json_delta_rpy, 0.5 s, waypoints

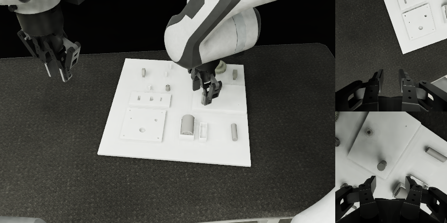R 500 -118 86, 2 -1 -100, -94 -35 -1, 51. L 420 200 257, 0 0 -100, -51 -86 0, 27. Camera -124 14 706, 67 -4 -74, -8 -100 -1

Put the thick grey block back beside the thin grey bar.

{"right": {"position": {"x": -58.0, "y": 40.4, "z": -5.4}, "rotation": {"roll": 1.0, "pitch": 1.1, "yaw": -29.2}, "grip": 0.86}, "left": {"rotation": {"roll": 0.0, "pitch": -0.1, "yaw": 0.0}}}
